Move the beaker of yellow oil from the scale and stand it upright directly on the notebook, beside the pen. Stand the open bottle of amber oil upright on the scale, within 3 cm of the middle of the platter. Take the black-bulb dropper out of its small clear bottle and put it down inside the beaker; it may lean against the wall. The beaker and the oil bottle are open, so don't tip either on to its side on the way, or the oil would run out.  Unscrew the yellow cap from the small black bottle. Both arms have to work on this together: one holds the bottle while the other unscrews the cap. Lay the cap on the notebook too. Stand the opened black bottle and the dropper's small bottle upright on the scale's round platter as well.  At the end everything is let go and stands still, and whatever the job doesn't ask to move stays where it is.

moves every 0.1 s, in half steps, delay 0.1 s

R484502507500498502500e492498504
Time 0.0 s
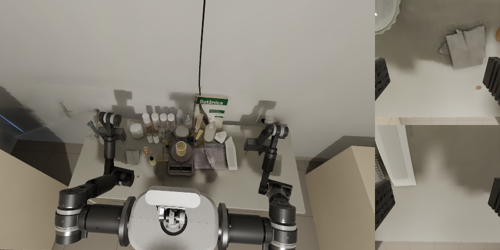C559 R610814387498600497600502494080e618801328 L396812402500600497600499493080e402801344

R435508526498490506500e469492520 L496500500
R377510549497480512500e440482538 L496500500
R319506563497472516500e415470553
R273498564497466514500e396456562
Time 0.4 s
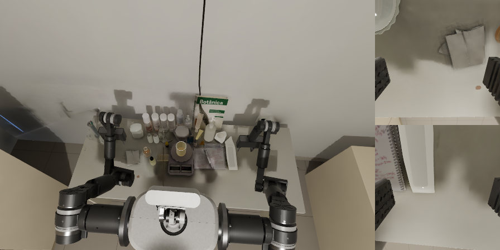C559 R593815395493600497600507503080e610798333 L396812402501600497600499493080e402801344

R245490549497462510500e382440565
R233482528500460504500e375428560
R238478506504460498500e377420551
R261480486506462494500e382416541
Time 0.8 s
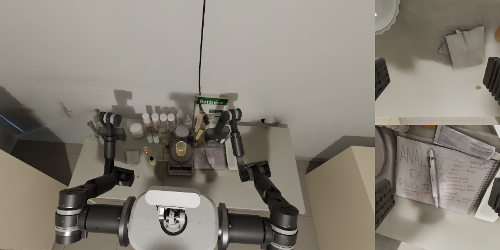C559 R541814405489599494595512529080e587786345 L396812402501600497600499493080e402801344

R302484474507468490500e396418530
R346488469509476487500e413428519
R392492474509482487500e432442510
R439496482506488492500e458464505
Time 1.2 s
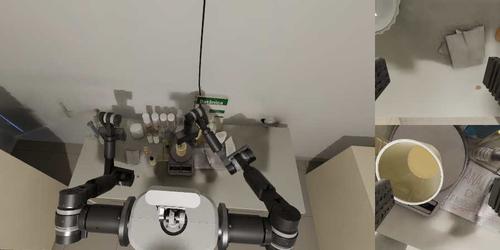C559 R503812401497600499588503548080e568771351 L396812402501600497600499493080e402801344

R475498489502496496500e482484501
R494500494
R498500494
R498500494
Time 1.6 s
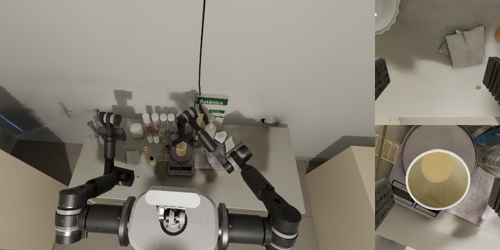C559 R498812400499600501586500550080e564768352 L396812402501600498600499493080e402801344

R500502496
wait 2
L514504497e506504496
L552514491500506502500e519510487
L601526480498512504500e538520474
L640534464498516504500e554524463
L663534448500518502500e563526452
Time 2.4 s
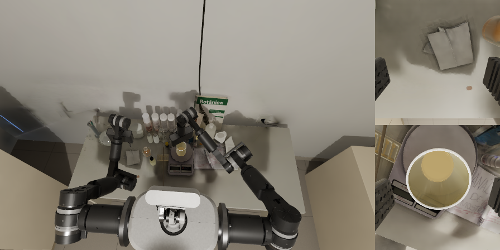C559 R498812400499600501586500550080e564768352 L411815399498600497599502488080e407803341

L668528436502518498500e567524450
L656520432502518494500e561518452
L627512440502514494500e550512461
L578506459502508496500e532508474
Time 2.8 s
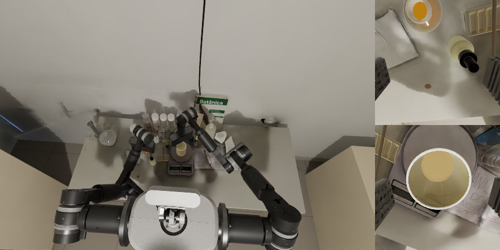C559 R498812400499600501586500550080e564768352 L443820387499600499597501477080e419807332

L529502482e513502489
L506500496
hold
hold
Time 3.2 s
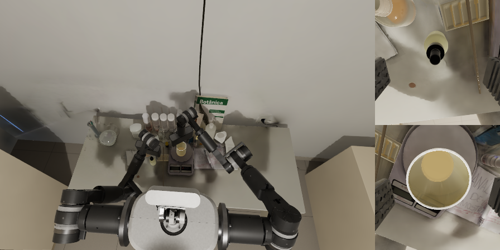C559 R498812400499600501586500550080e564768352 L450820383500600500597500475080e422808329

hold
R498512498 L498510500500500500480
R496524498 L498520502500500500480
R498520498 L496518500500500502494e468506506
R500512498 L498520500e460506508
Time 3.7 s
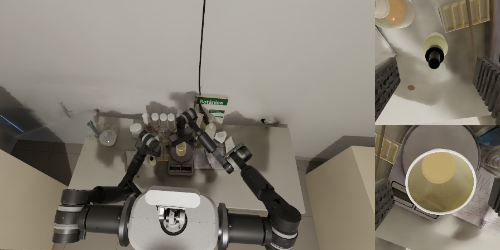C559 R497815400499600501586500550080e564768352 L451823383501600500597499475062e420809328

R500508498e513492509 L496526502
R500508500e515490511 L496528500
R506508506 L498528498
R502508502 L498528498e464506502
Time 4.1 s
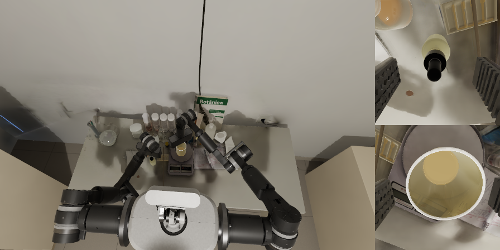C559 R497816399499600501586500551080e565768352 L450828384500600500597500475062e415811328

R500508500 L498530498e458506505
R502508500 L492530500
R502510500 L496528500
R500514500e510494507 L498528498
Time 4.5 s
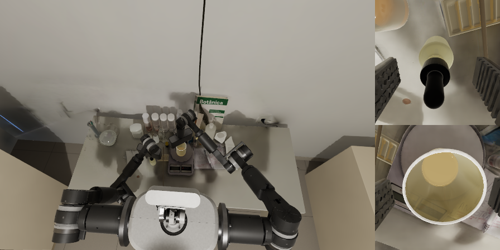C559 R497818400499600501586500550080e566768352 L450834384500600501597500475062e409812327

R500516498e510492507 L498528498e474504500
R506516504 L498528500e470502502
R502516500 L494528500
R500514500 L498522500
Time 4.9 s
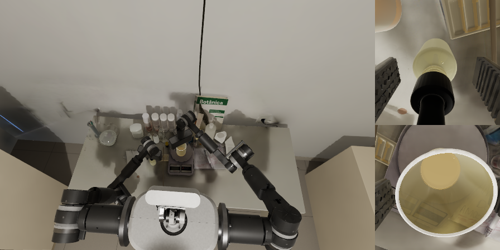C559 R497821399499600501586500551080e567768353 L450840384500600500597500475062e405813326

R500514500 L500516498
R502508500498500500475 L498506498498500500467
R500502498498500500475 L498502500498500500467e490498505
R500500500500500500490 L500500502500500500485e490498505
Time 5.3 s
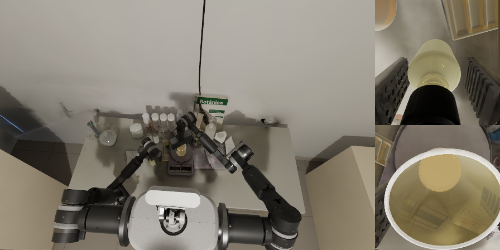C559 R497823400499600500586500550066e567769352 L450842383500600500597500475042e404814326

R500500500500500500490 L498500500502502500491
R500500500500500500490 L500500500500500500491
L500500500500500500491
R500492500 L500492500
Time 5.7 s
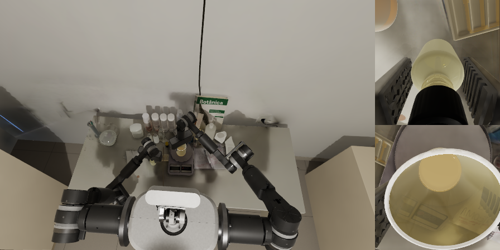C559 R497823400499600500586500550066e567768352 L450842384500600500597500475040e403813326

R500484500 L500484500
R500478500e509482511 L502478500
R500472502e509478515 L502472502
R502470504 L502470502
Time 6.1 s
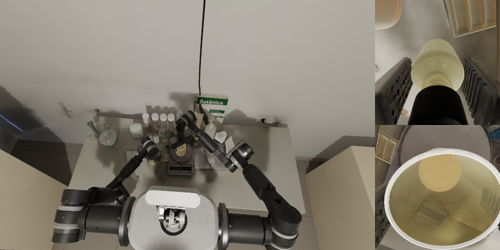C559 R497820399499600500586501550066e567767353 L449839383499600500597500475040e404813327

R500472502 L502470502e495490520
R500484502 L502484502e489492519
R500482502 L498484504
R500476500 L500474500
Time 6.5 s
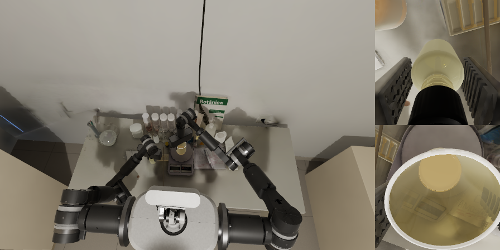C559 R497816399500600500586500551066e568764355 L450834383500600500597500475040e404811331

R498472502 L500470502
R498470500e507474514 L502472502
R500482500e509480511 L502484502
R502494504 L502494502e494496508
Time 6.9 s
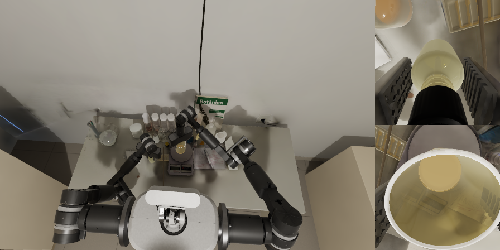C559 R497810399499600500586501551066e568761356 L450829383500600500597500474040e405810333

hold
hold
hold
hold
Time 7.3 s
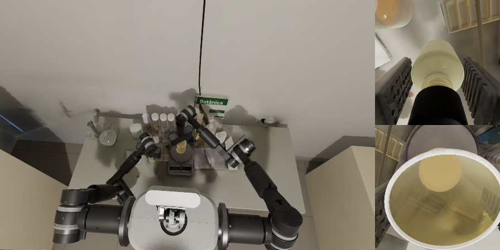C559 R497810399499600500586501551066e570760357 L450829383500600500597500475040e405809334

R514504505e514508501
R557516511500508502490e554528503
R611532515498518504490e606552500
R659546512498522504490e646566489
R688552499500524502490e669570474
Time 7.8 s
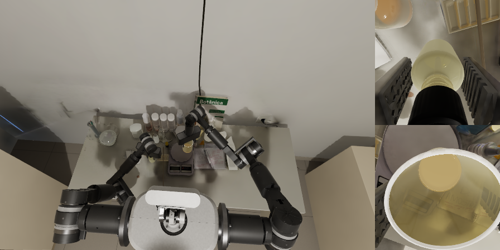C559 R512813401497600500590503544066e584766356 L450829383500600500597500475040e405809334

R697550480500524498490e672562458
R682544465500520494490e655546451
R648534465500516494490e625530452
R595520474500510496490e578516465
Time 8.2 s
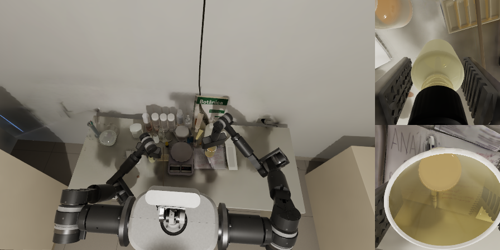C559 R549822396498600501596502529066e614778349 L450829383500600500597500475040e405809334

R539510490e531506486
R508504498
hold
hold
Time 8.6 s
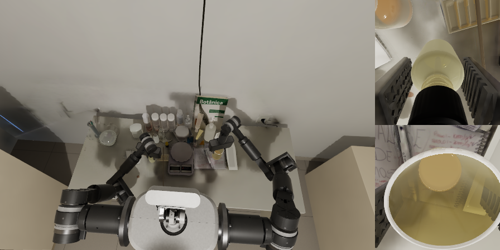C559 R558824394500600501596500526066e623779346 L450829383500600500597500475040e405809334

hold
L508500504e504498504
L533502512500502498490e513488517
L561502522500506498490e522476533
L584498531498508498490e533464548
L602498538498508498490e544452557
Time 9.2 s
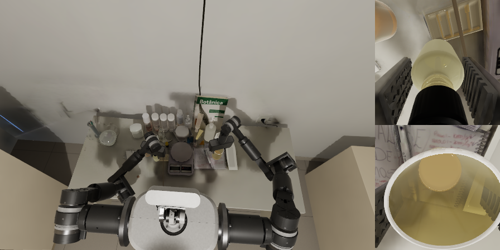C559 R558824394499600501596500526066e623779346 L462829387502600499596498471040e409804340

L615496539500508498490e548442563
L616494537e552432565
L610494537e554426563
L602496536e556420559
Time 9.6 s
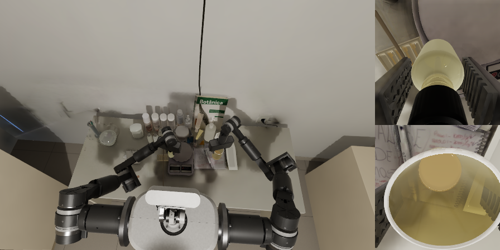C559 R558824394499600501596500526066e623779346 L484830394503600498595496468040e417794351

L590494535500498504490e555418553
L574492536502494506490e551418545
L560490534504494504490e544426535
L542492530502494504490e536438526
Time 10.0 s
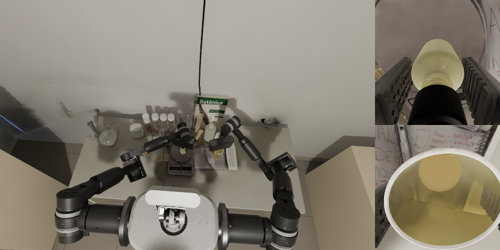C559 R558824394499600501596500526066e623779346 L502830401501600499596498471040e428778361

L530492524502494504490e527452518
L517492515e515472511
L506496506e504490504
hold
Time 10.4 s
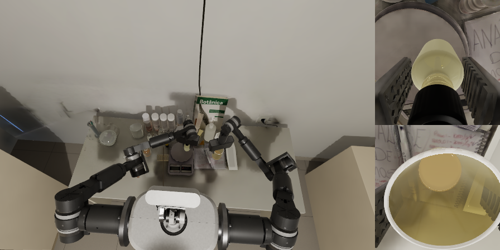C559 R558824394499600501596500526066e623779345 L507828405499600500597500474040e433769364

hold
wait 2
R500512500 L500506500
R500524500 L500512500
R500528498 L500514500
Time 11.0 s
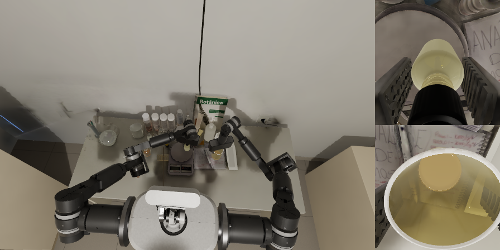C559 R557825394499600501596501526066e623780345 L507829405500600500597500474040e433769364

R500522498 L500514500e505520486
R502516498 L498514498e507522484
R502510500 L504512494
R500506500 L502508498
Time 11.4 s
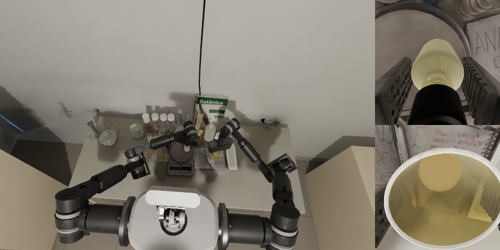C559 R557829394499600501596501526066e623782344 L507832405500600500597500474040e434772362

R500504500500500498515 L500504500500500500514
R500502500500500498515 L500502498500498500514
R500500500500498500506
hold
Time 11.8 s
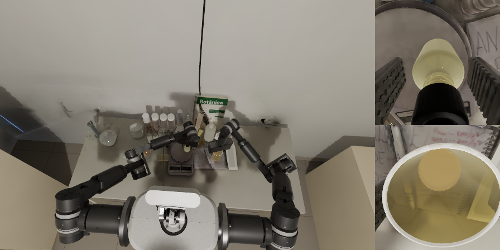C559 R558830394500600501596500526080e623782344 L507833405499600500597501475053e434772362

hold
hold
R500490500 L500490500
R500480500 L500480500
R500476502 L500474502
